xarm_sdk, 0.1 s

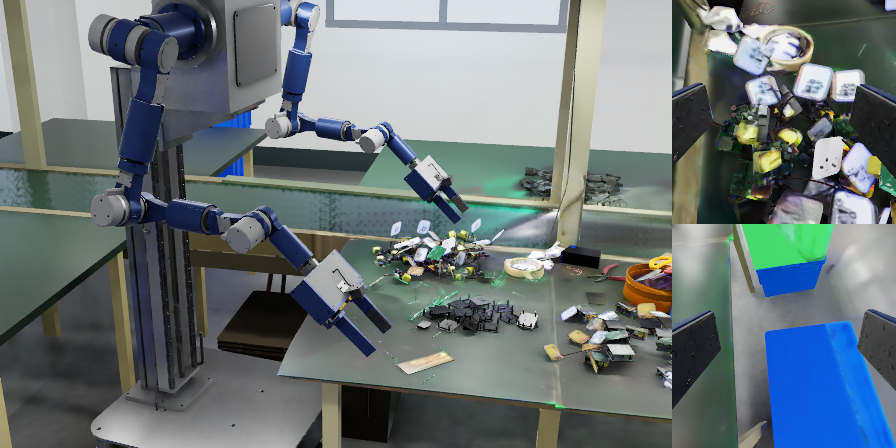R 567 -394 154, 74 -1 -67, -2 -100 -1, 86. L 561 375 148, 73 -1 -69, -2 -100 0, 86. Base. Camera 961 -1669 865, -33 88 -34, 94 35 0
right.set_servo_cartesian([566.9, -394.3, 153.7, -179.1, -47.7, -1.8])
right.set_gripper_position(850)
left.set_servo_cartesian([560.9, 375.5, 148.2, -180.0, -46.7, -1.0])
left.set_gripper_position(850)
base.move(0.0, 0.0, 0.0)

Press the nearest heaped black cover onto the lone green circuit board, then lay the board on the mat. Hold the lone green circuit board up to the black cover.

right.set_servo_cartesian([566.7, -394.2, 153.6, -179.0, -47.7, -1.9])
left.set_servo_cartesian([560.8, 375.4, 148.1, -180.0, -46.7, -1.0])
base.move(10.0, 1.2, 0.0)
